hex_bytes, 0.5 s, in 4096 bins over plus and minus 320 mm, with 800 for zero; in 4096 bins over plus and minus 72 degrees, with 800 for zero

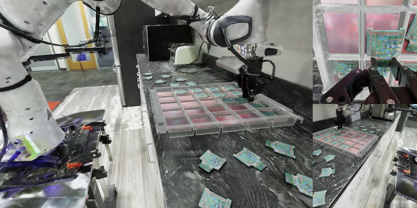R 360 265 556, 19 98 2, -13 1 99, 29. Camera 324, -2 45 89, 100 3 0

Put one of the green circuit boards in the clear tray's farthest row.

8077FA810800800800FFC
